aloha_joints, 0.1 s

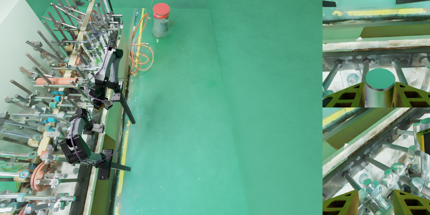R joints 73 47 28 -33 4 -82, 81 -86 976, 24 56 -79, 35 71 61, 31. L joints -66 90 57 -58 -1 116, 109 78 937, 2 2 -100, 3 100 2, 24. Camera -406 389 2034, 1 -42 -91, -100 -2 0
[-1.144, 1.569, 0.994, -1.006, -0.025, 2.024, 0.26, 1.279, 0.818, 0.491, -0.585, 0.070, -1.440, 0.34]

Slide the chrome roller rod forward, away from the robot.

[-1.128, 1.594, 1.013, -0.986, -0.056, 2.028, 0.00, 1.279, 0.818, 0.491, -0.585, 0.070, -1.440, 0.33]
